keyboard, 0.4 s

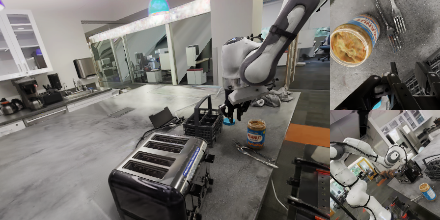R 269 353 697, 9 98 17, -99 11 -11, 33. Camera 502, -5 35 93, 99 14 0

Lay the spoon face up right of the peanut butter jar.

> d6 r17 w39 i3 q6 j10 z11
